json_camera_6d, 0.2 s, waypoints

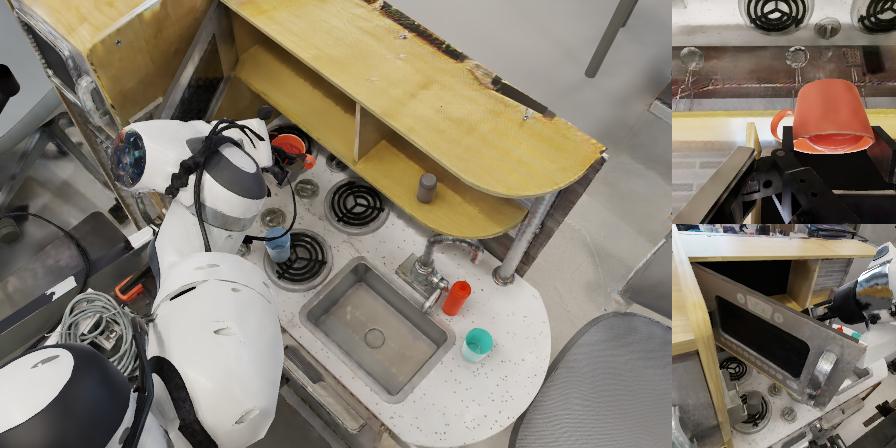R -80 -116 1031, 45 -11 89, -74 -60 30, 57. Camera 1149, 0 -48 -88
{"arm": {"position": [-0.080, -0.116, 1.031], "rotation": [-0.496, 0.793, 0.355, -0.743, -0.598, 0.300], "gripper": 0.057}}

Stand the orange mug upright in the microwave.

{"arm": {"position": [-0.052, -0.174, 1.054], "rotation": [-0.409, 0.838, 0.362, -0.811, -0.515, 0.277], "gripper": 0.017}}
